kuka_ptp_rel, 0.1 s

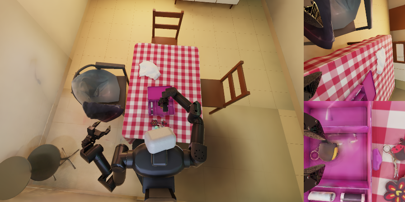R joints -75 -18 89 -53 33 -52 65, 487 -91 47, -1 0 -100, -4 100 0, 54. L joints 32 8 60 -140 1 45 -77, 273 442 204, 75 -32 -57, -38 -92 1, 92. Camera 74 45 1368, 33 -1 -94, -1 -100 1

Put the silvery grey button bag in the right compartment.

R: PTP_REL {A1 -0.64, A2 -2.72, A3 -0.18, A4 -7.13, A5 -1.33, A6 -1.36, A7 2.42}
R: GRIP(53.2)
